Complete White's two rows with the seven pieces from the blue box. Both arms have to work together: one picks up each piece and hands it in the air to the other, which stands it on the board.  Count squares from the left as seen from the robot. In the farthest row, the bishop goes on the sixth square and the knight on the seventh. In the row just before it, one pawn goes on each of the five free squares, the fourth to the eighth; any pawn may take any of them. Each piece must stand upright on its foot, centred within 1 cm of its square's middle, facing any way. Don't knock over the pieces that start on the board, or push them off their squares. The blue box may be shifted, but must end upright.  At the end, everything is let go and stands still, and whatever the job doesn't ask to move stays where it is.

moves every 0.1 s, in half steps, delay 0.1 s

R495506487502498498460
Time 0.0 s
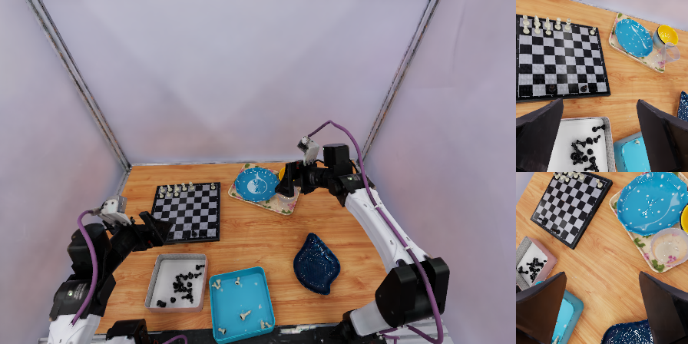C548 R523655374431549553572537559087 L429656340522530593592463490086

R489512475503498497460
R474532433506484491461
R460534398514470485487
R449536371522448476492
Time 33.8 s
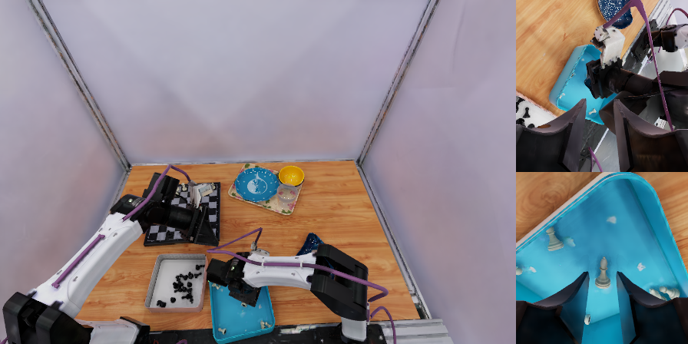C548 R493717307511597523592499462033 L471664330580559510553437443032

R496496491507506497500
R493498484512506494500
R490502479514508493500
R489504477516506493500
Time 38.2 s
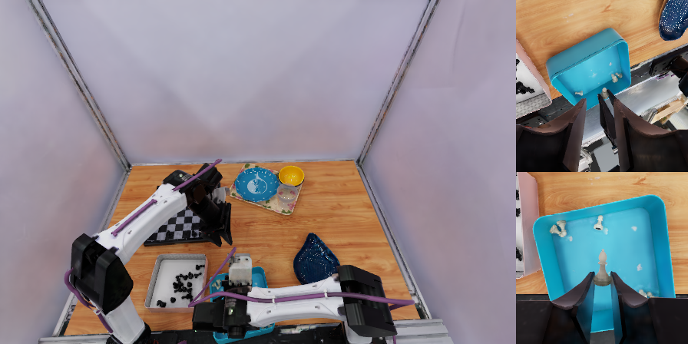C548 R487698304493572569600503507018 L478677334539592493592461498032

R472468541556460505500 L501544449432444573500
R471468536542476505500 L500546445451460554500
R476474532531486507500 L497546440466474539500
R484478525523494507500 L490534446480486526500
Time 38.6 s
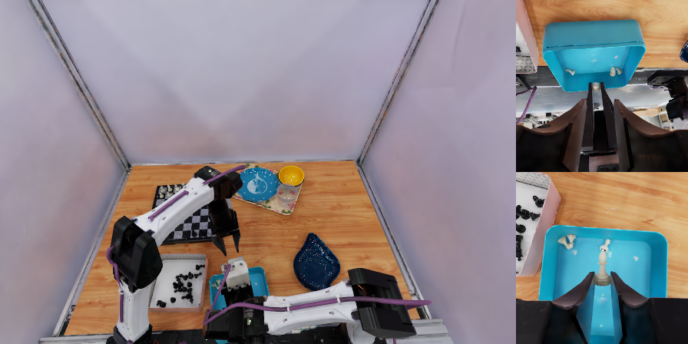C548 R486697308479558579596499527018 L481683330519595475596487524032

R492482519517500506500 L484526455485490519500
R496482518513502507500 L485512474491492512500
R496484516511504507500 L485504484496494509500
R497484514511504507500 L486498489496496507500
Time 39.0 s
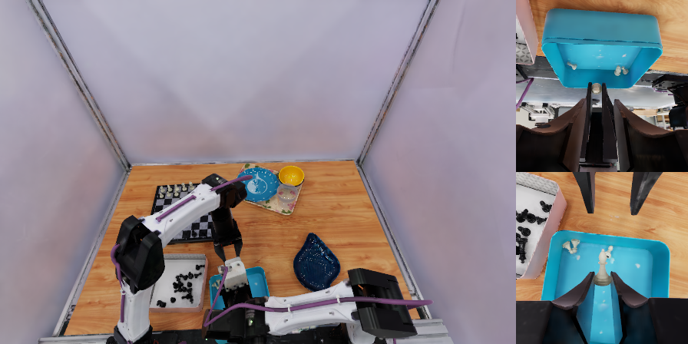C548 R484696309475553581595497531018 L481688324512594468596497528032

R499486512509504506500 L486498489496496507500
R500492508507502504500 L486498489496496507500
R503496507 L486498489496496507500
L486498489496498507500
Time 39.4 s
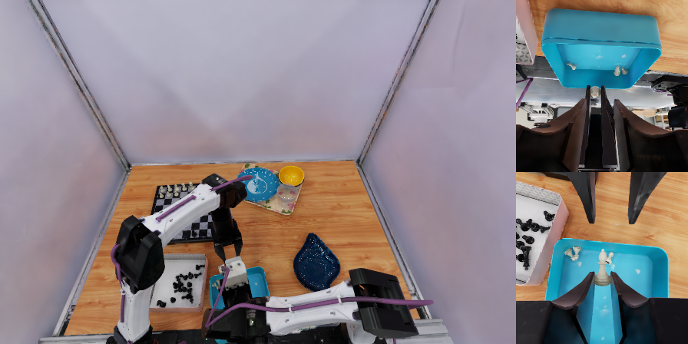C548 R483694311475549583595499530018 L481688324512594468596498529032

L486498489497498505500
L490498491
L492498492
L497498497
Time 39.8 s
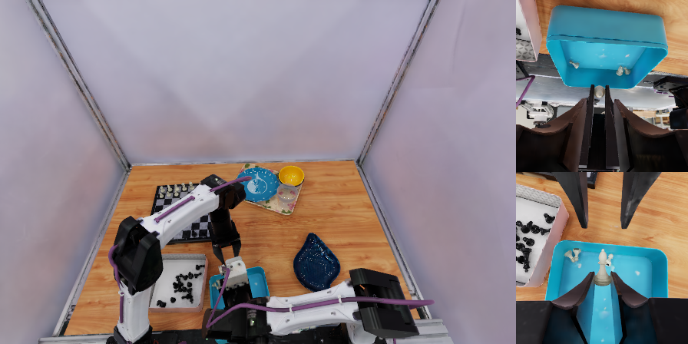C548 R483694311475548584595499530018 L480687323510594468595500530032

hold
hold
hold
hold
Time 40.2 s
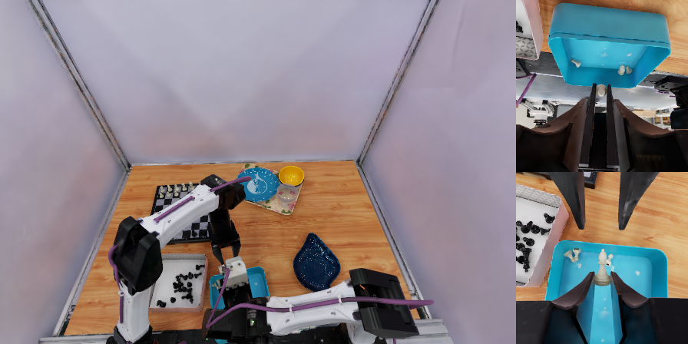C548 R483694311475548584595499530018 L479687323510594467595501530032

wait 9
L510512492502500498500
L518522486505498497500
L518524484
L519522482
L517516488505498497500
L513516489
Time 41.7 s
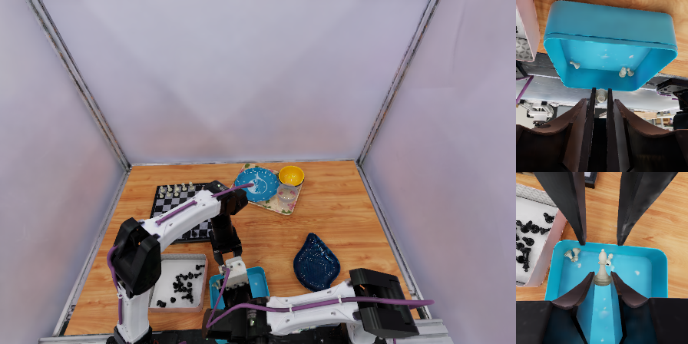C548 R483694311475549584595499530018 L480690319509594467595502530032

L513514487
L511514486
L511512486
L509510486501500496500
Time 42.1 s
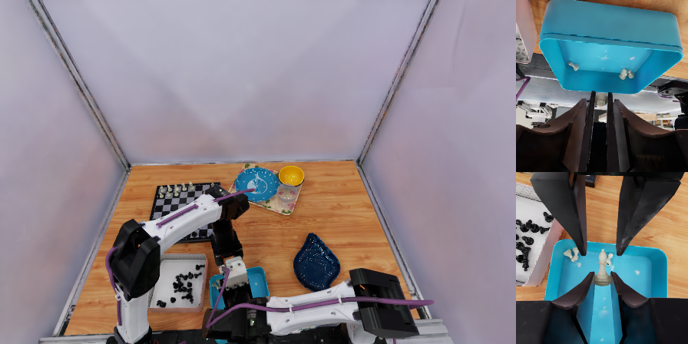C548 R483694311475549583595498530018 L481693317508594467595502530032

L507510485
L507508489
L508506492
L509502496
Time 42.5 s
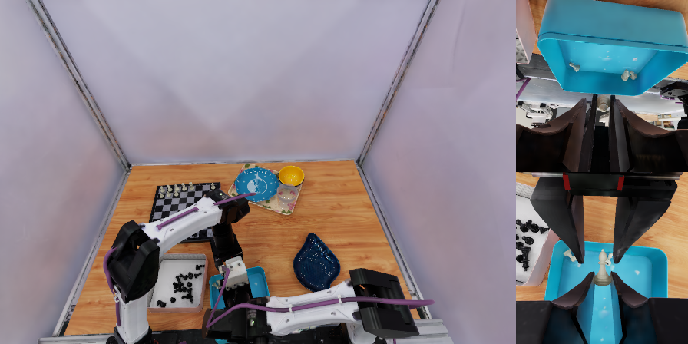C548 R483694311475549583595498530018 L481694315508594467595503530032

L509500496
L507500495
L507500495
L507500495
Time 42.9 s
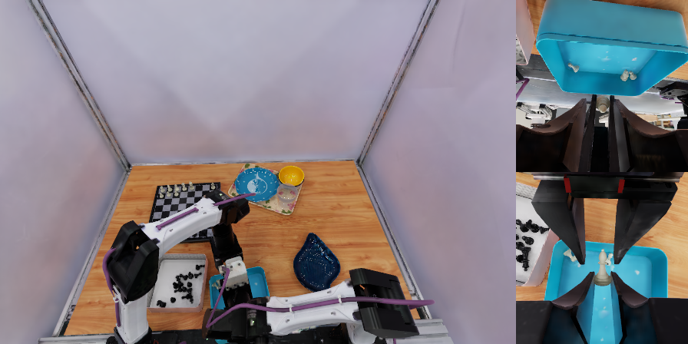C548 R483694311475549583595498530018 L481694315508594467595502530032

L506500499
hold
hold
hold
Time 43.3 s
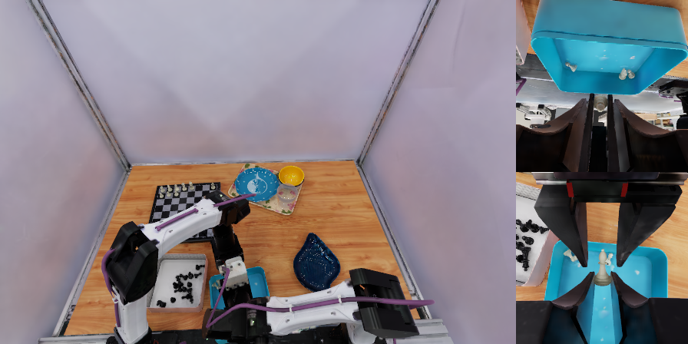C548 R483694311475549583595498530018 L482694315510594468595500530032

hold
L500500500500502502475
L500500500500502502475
L500500500500502502482
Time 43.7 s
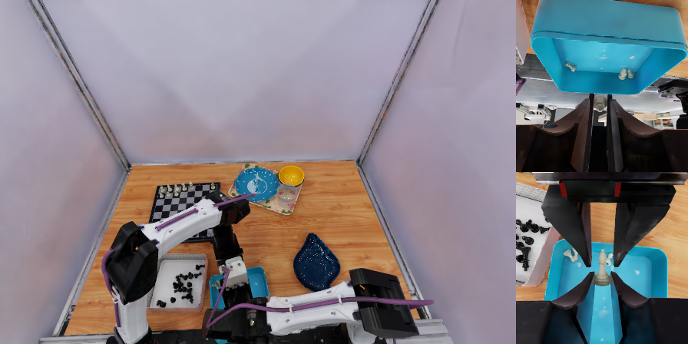C548 R483694311475549583595498530018 L482694315510594468595500530017

hold
hold
hold
R500500500500500500514
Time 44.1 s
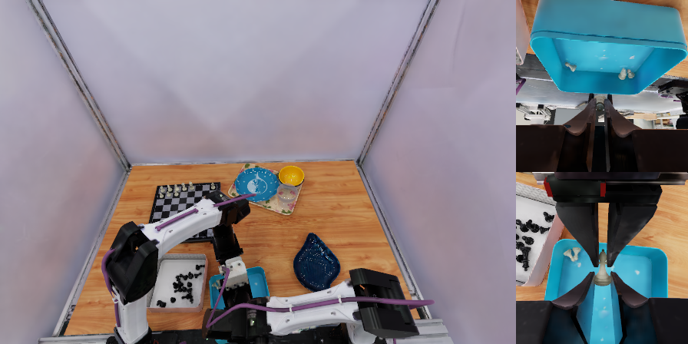C548 R483694311475549583595498530018 L482694315510594468595500530009

R500500500500500500509
R500500500500500500507
L498504502
L495506503
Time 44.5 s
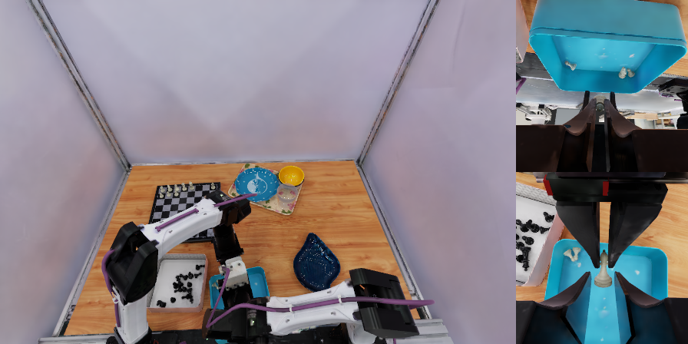C548 R483694311475549583595498530028 L483693315510594468595500530009

L497506503
L497506503
L491496504498502502500
L485488505497502503500
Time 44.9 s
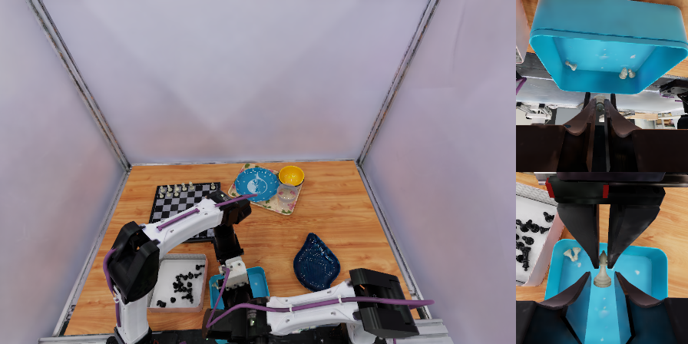C548 R483694311475549583595498530028 L482694315509594467595501530009

R499496494497502503500 L474470531499504504500
R501492486496504507500 L466458558502506502500
R508500483487512522500 L449464607509504504500
R512504482479520538500 L432478636515506506500
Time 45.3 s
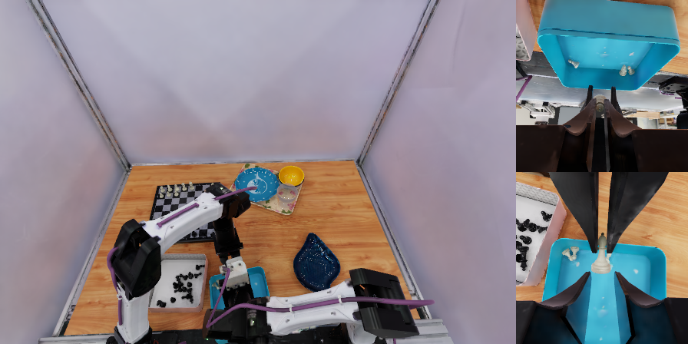C548 R484694311475549583596498529028 L482691318508594467596501528009

R516514491472526549500 L420494652526508510500
R520524501470530551500 L417504657536510512500
R515526507475524539500 L418502660550514514500
R508522512483520531500 L423500667560516516500
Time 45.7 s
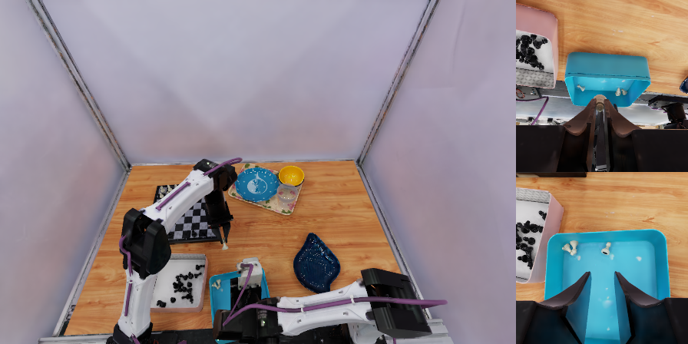C548 R489697309475554580597517519028 L472688344507598481596499528009

R496512507489512522500 L425498676570516516500
R491504504494508517500 L428498689578514516500
R487496503495504513500 L427496695582514517500
R487494503497504512500 L427490701584514517500
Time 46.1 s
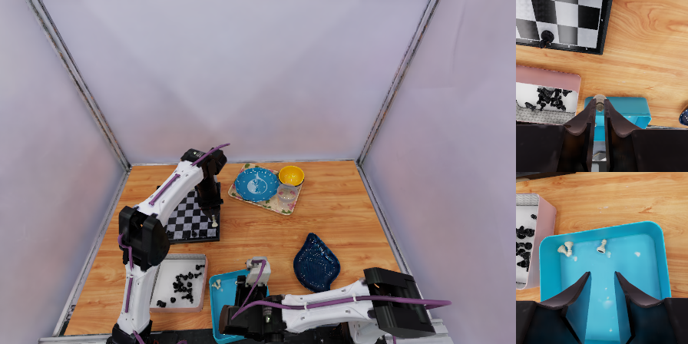C548 R490699310476556579596524512028 L463688363500600505597499523009

R491496504498504510500 L425488700582514517500
R491496504498504510500 L425488694578512516500
R493496505498504508500 L422490687570510516500
R495498503 L423490685562508514500
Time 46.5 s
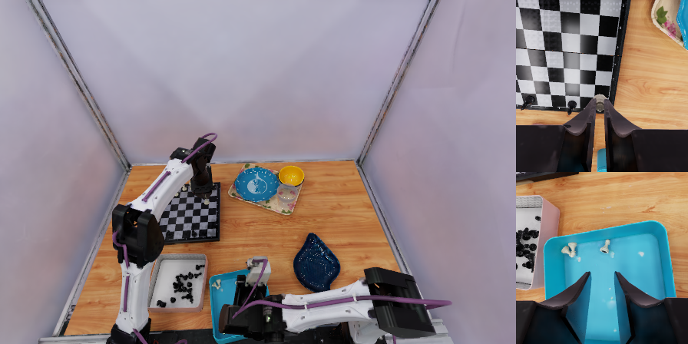C548 R489699310475556579595528511028 L451688390495591540599499515009

L426502688555506511500
L431510692550504507500
L450524645540502503500
L470534594531500501500
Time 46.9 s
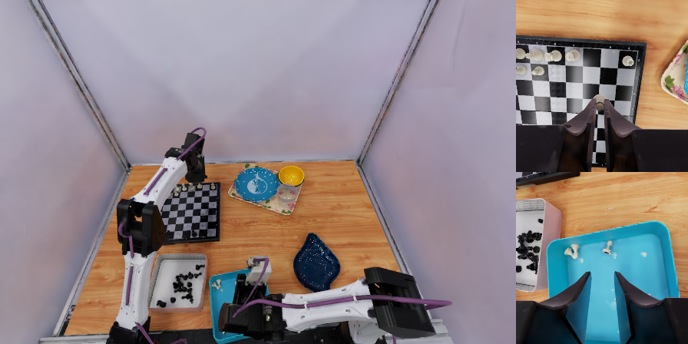C548 R489699310474556579595530510028 L440694413492582556599501513009

L490526545520502501500
L499514531516502500500
L502494529518502500500
L503484531519500498500
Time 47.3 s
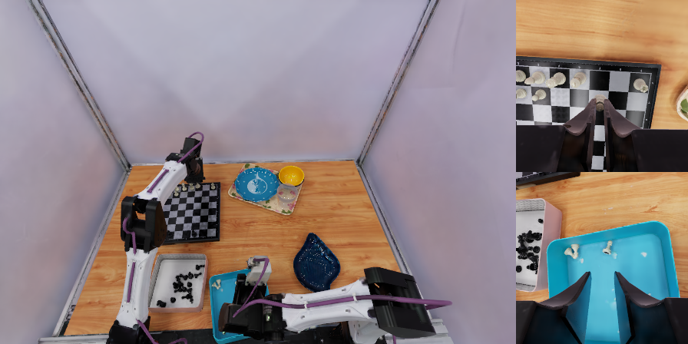C548 R489699310474556579595530510028 L437702417491581558599502513009

L502482527517500498500
L502478527517500498500
L500478525517500498500
L502478525515500497500
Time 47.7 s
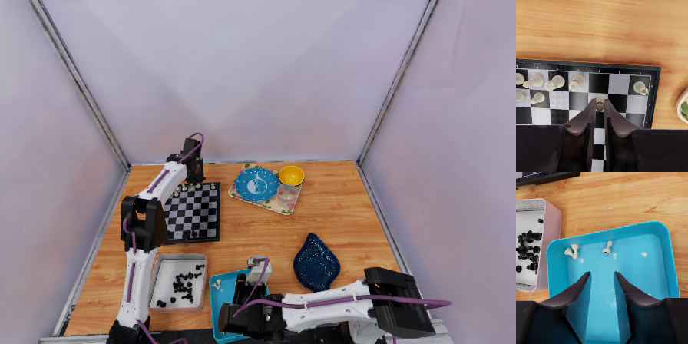C548 R489699310474556579595530510028 L437702418491580559599502513009

L501478521515500499500
L501472521515500499500
L502474517513500499500
L500476510508500500500
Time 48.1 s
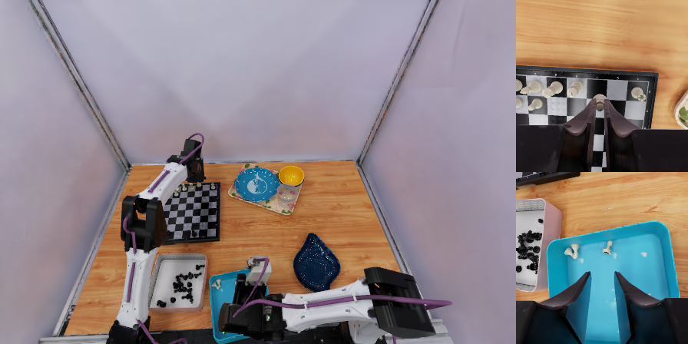C548 R489699310474556579595530510028 L438703420492578562599501513009

L499478504
L498480500
L498482500
L498490498
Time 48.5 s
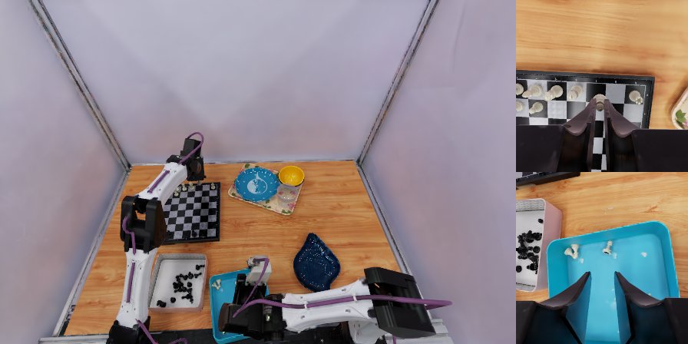C548 R489699310474556579595530510028 L438701421492576564599500512009

hold
L498508498
L498510498
L498510498
L500508498
L500508498
L498508498
L498508498
L500508498
L500508498
L500508498
R502512500498508491505 L498514502
R504522501493518484505 L495520505500500500500
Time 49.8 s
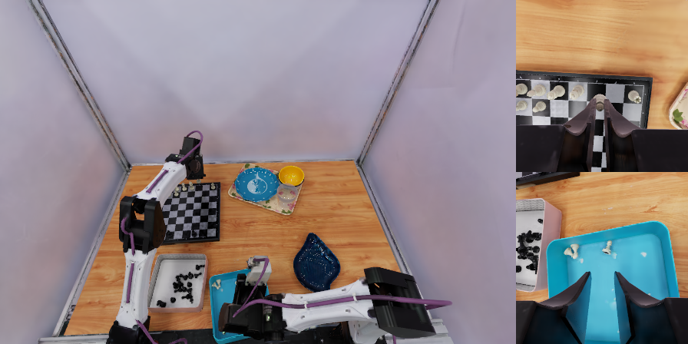C548 R489699310475556579595529510028 L438699421492576565599500513009

R491526502492524480500 L493528505
R481524504492526482500 L491536504
R486524507492524482500 L491538504
R493524511493524484500 L490530508
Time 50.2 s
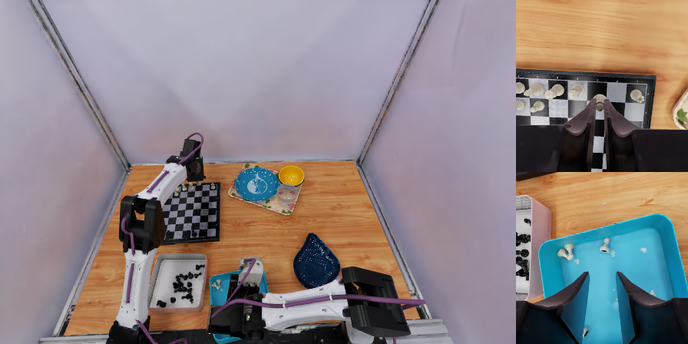C548 R486702310487560579598521500032 L438702420491577564599501512009

R500528516493524484500 L491524512
R505532522491524484500 L491522512
R499532524493522486500 L491520512
R492530527494518490500 L491522510
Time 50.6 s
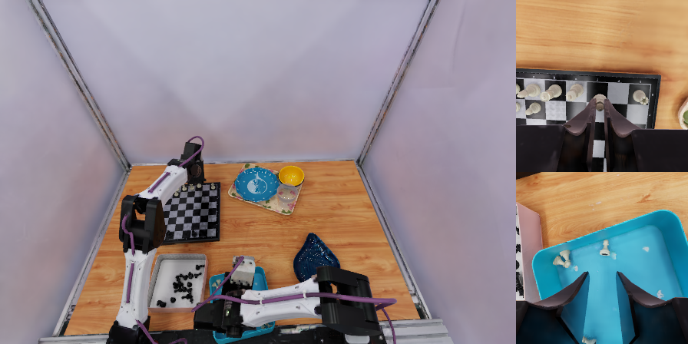C548 R484706312498563578599515491032 L438705420491577564599501512009

R490530524497512495500 L490520510
R493532523498506498500 L491518510
R497532522 L490520510
R495530521 L492518508
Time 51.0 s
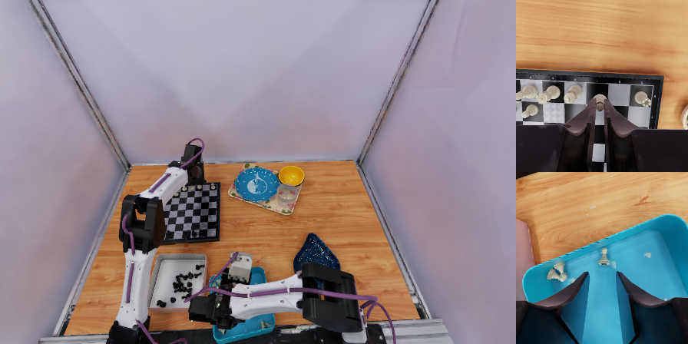C548 R484710316506564576598510484032 L437707420491576564599501512009

R498530516 L492516508
R505532513499500496500 L492516508
R508534510497500493500 L492516508
R510532509497500493500 L492516508
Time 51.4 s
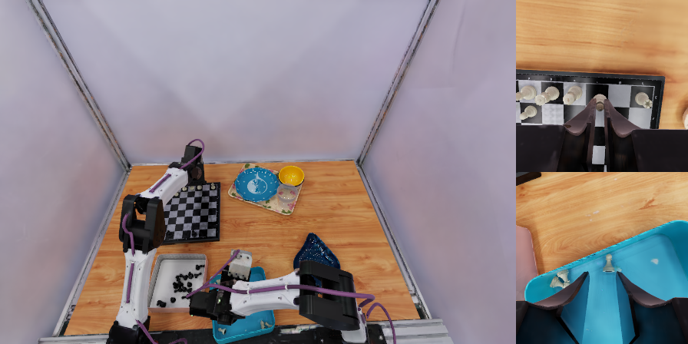C548 R483712318505564577598513483032 L437708420491576564599501512009

R512534509497500493500 L490518506500498498500
R517534508498500491500 L491520504
R513530505498500491500 L491520504
R511524505498500491500 L491520504
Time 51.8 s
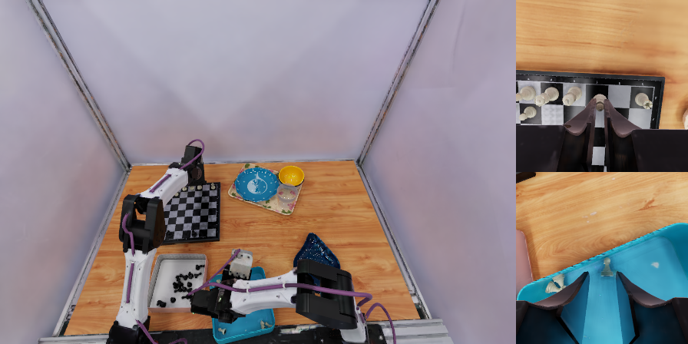C548 R484714320506564576598512482032 L437708420492576564599501512009

R510520502499500494500 L490516506
R508518502 L492514506
R508516502 L492514506
R508516502 L495514503
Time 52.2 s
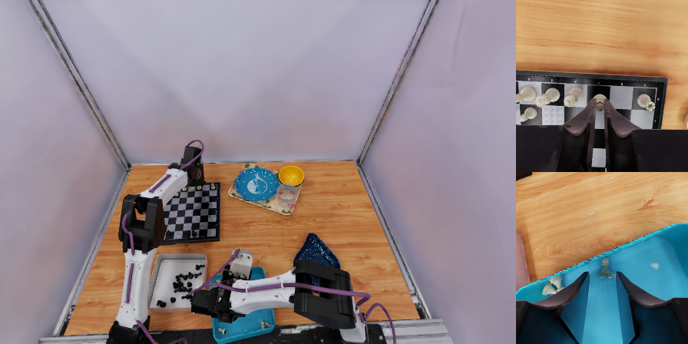C548 R484715320507564576598511482032 L437709421491576565599501513009

R508516502 L500514502
R508512502 L504514499
R504506501 L505510497
R502500502 L505504497
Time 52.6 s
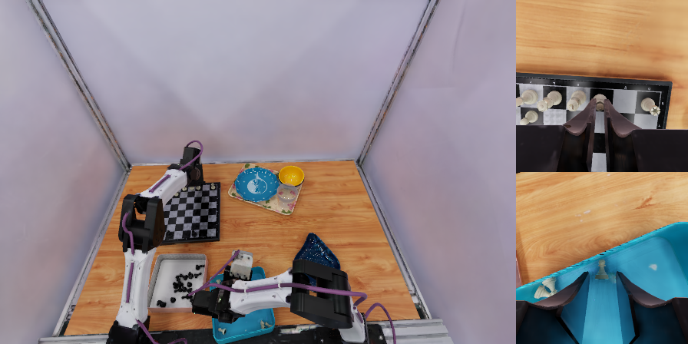C548 R485717320508565576598509482032 L436710421491575565599501513009

L504500499
L504500499
L504500499
hold
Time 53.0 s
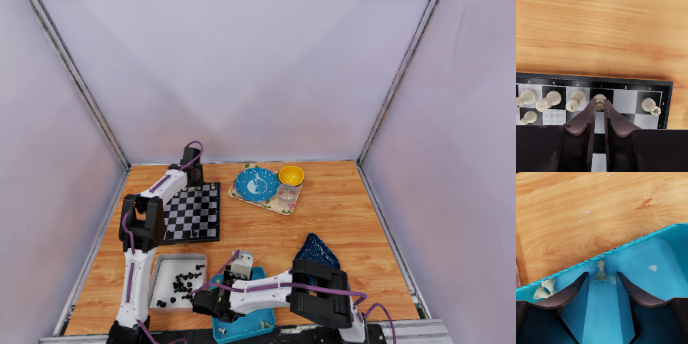C548 R485717320508565576598509482032 L436710421491576565599501513009

hold
L502502498
R499498504
R499500504
hold
R500500502500500500477 L502502498498500500513
R500500500500500500477 L502502498498500500513
R500500500500500500483 L500502498498500500511
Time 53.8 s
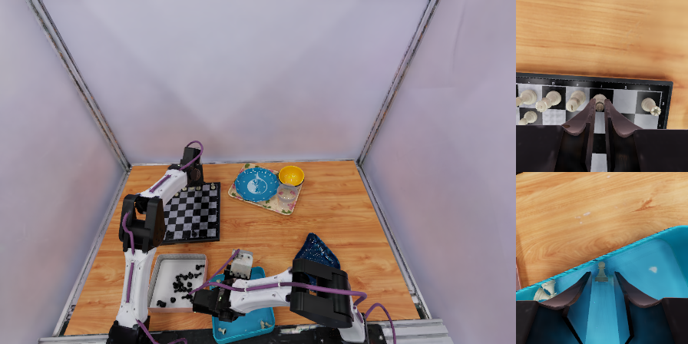C548 R485717321508565576598509482020 L436711421491576565599500513015

R500500500500500500495
R500500500500500500495 L500492500
R500500500500500500495 L500490502
R500500500500500500504 L500490502
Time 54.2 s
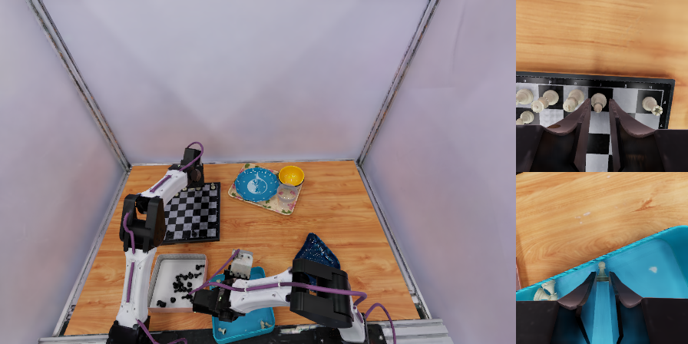C548 R485717321508565576598509482015 L436712421492577563599500513021

R509492498499500496500 L498486498498500502500
R517484496497502493500 L498480491496500501500
R515450481502500492500 L498446489496500501509
R510418467504498493500 L498418489494498501509
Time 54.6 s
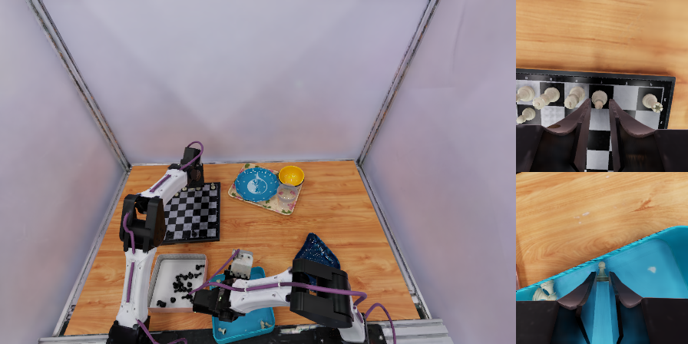C548 R486717320510565576598507482015 L436711420491578562599501513022

R482378453520478494500 L515386462493496494507
R456346443533458499500 L527364434490494490500
R456352449549438493500 L546400373471492483500
R467370464559426483500 L563412334460492477500
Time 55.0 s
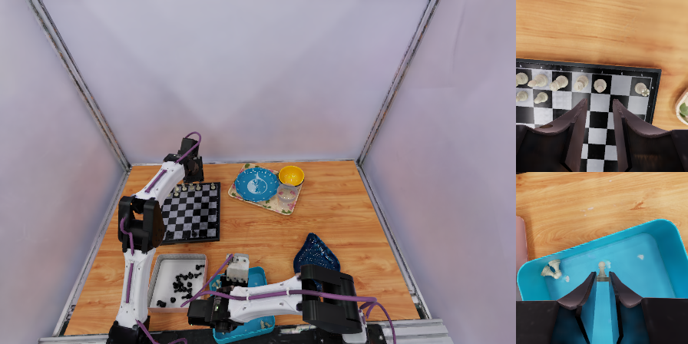C548 R484706313504560580600503493015 L436700416492581558599499515030

R484398488560430479500 L577420315451492470500
R490420498558438478500 L579438301443490464500
R483424504551448485500 L573458297431488462500
R475422502545454492500 L570470294423486460500
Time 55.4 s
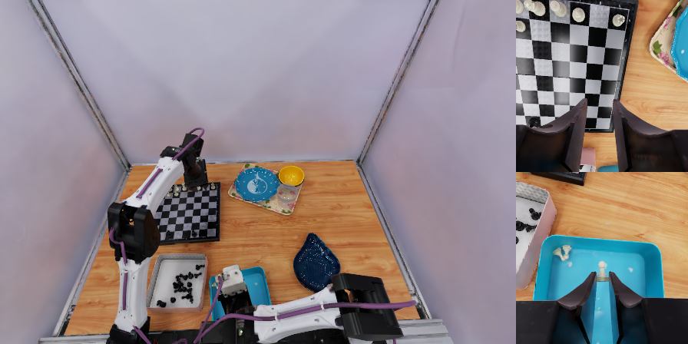C548 R485697310482544588596489525015 L446689397500590544598491518030

R477426501538460494500 L569472296421484459500
R483430502533466497500 L575462298422484457500
R484434500524476503500 L577456298427486459500
R486438499517484508500 L578450302432486458500
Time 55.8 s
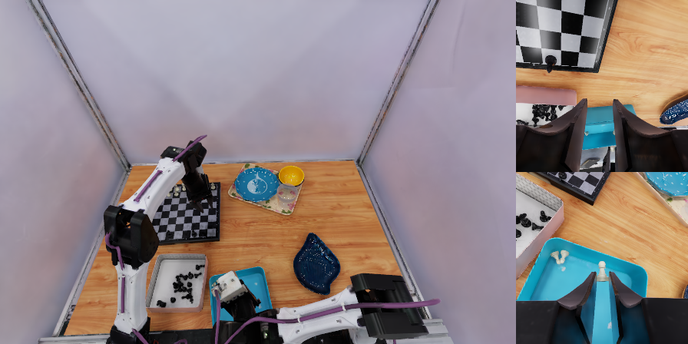C548 R485692311466532589587474542015 L456687372515598512594482530030

R482448496510492510500 L575452308439486463500
R487460495506496512500 L575452316446486467500
R489472493504498509500 L575464324461490475500
R491476494502498511500 L574476330470492479500
